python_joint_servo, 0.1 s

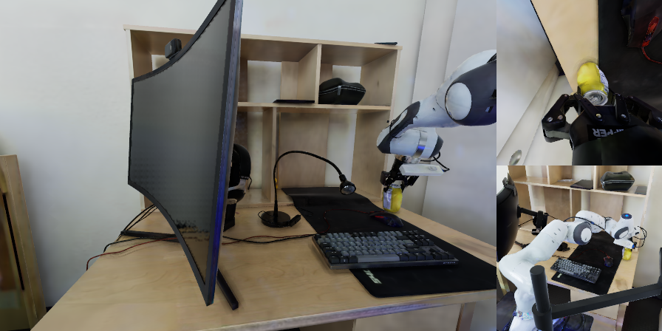R joints -18 63 -15 -58 24 140 -24, 779 -383 98, 35 -11 -93, 28 96 -1, 62. Camera 21 417 362, 97 -16 -17, -16 -99 1
arm.servo_j([-0.318, 1.095, -0.256, -1.016, 0.426, 2.449, -0.412])
arm.gripper.move(0.062)

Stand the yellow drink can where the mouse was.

arm.servo_j([-0.314, 1.053, -0.262, -1.035, 0.424, 2.424, -0.410])
arm.gripper.move(0.061)
